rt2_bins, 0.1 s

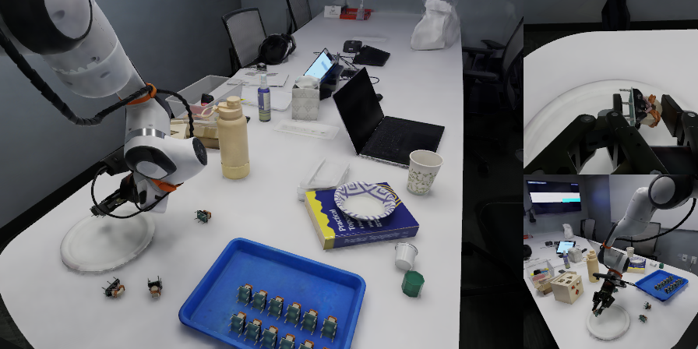R 504 298 69, -25 82 -51, 97 19 -18, 41. Camera 20 -385 641, 76 34 -56, 38 -92 -4

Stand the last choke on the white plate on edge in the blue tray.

0 128 128 128 128 128 128 254
